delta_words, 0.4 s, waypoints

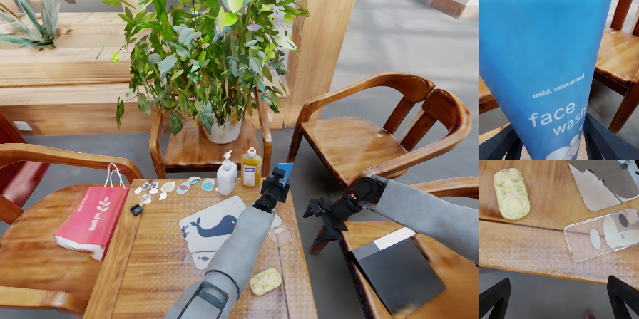R 230 693 361, -60 79 -11, -18 0 98, 83. L 172 763 609, 45 26 85, 88 -2 -47, 49. Base. Camera 829, 0 72 69, 100 0 0

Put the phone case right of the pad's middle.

R down 1 near 1 tipaway 0 open 2 L left 2 away 1 tipleft 1 close 34 B500500500
